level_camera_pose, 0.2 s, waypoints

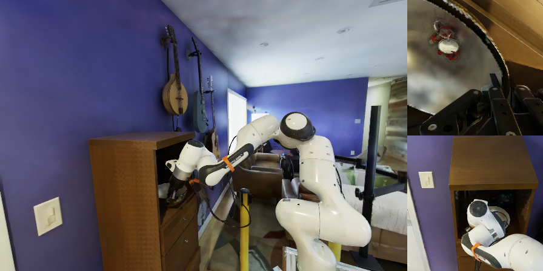R -196 415 768, -47 86 18, 13 27 -95, 11. Camera 695, 0 12 99, 100 4 0
R451604442453586518513527405011

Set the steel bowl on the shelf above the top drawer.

R451604442453586518513528405000
